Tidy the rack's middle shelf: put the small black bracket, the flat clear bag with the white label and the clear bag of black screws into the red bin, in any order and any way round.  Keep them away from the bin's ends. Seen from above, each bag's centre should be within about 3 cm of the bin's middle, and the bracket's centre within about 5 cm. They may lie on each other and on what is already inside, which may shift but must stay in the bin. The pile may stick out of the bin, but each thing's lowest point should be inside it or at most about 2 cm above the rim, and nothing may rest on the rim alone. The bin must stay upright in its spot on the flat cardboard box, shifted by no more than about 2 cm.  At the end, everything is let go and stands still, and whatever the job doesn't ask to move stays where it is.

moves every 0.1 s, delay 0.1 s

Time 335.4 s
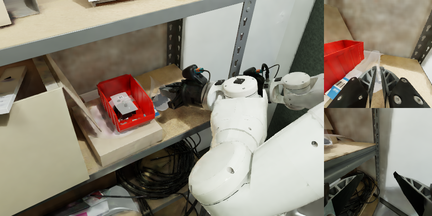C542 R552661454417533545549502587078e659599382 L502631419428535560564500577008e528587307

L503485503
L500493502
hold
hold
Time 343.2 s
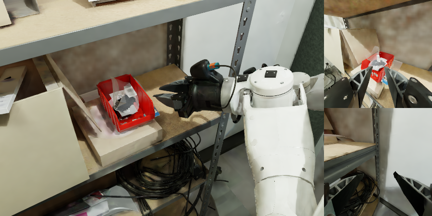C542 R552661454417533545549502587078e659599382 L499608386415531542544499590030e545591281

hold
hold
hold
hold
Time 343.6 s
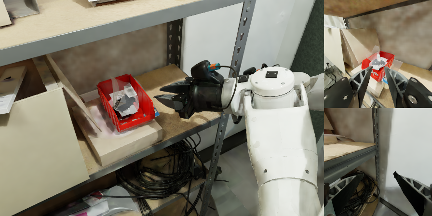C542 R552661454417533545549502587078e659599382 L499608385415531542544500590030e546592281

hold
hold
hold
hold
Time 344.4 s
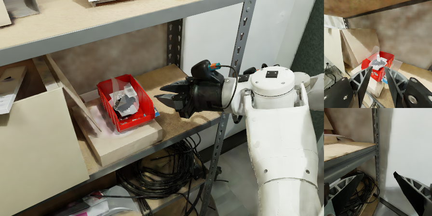C542 R552661454417533545549502587078e659599382 L499608385415531542544499590030e546592281

hold
hold
hold
hold
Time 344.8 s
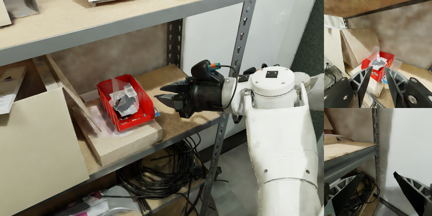C542 R552661454417533545549502587078e659599382 L499608385415531542544499590030e546592281

done
